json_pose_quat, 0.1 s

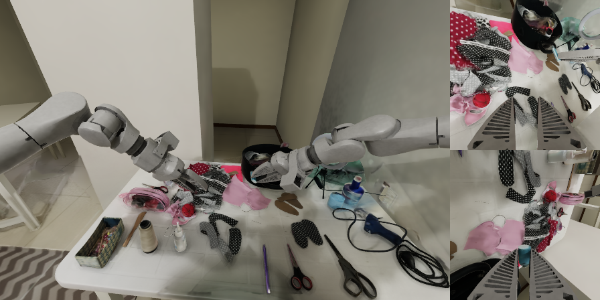R 447 -96 172, 45 56 -69, 4 77 64, 22. L 360 120 193, 26 -56 -78, -36 -81 46, 46. Base. Camera -119 28 616, 87 0 -49, 1 -100 1
{"right": {"position": [0.447, -0.096, 0.172], "rotation": [0.214, 0.096, 0.915, 0.327], "gripper": 0.022}, "left": {"position": [0.360, 0.120, 0.193], "rotation": [0.275, 0.934, -0.139, 0.180], "gripper": 0.046}, "base": [0.000, 0.000, 0.000]}

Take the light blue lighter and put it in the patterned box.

{"right": {"position": [0.444, -0.089, 0.171], "rotation": [0.210, 0.095, 0.913, 0.338], "gripper": 0.000}, "left": {"position": [0.381, 0.097, 0.203], "rotation": [0.295, 0.935, -0.102, 0.167], "gripper": 0.048}}
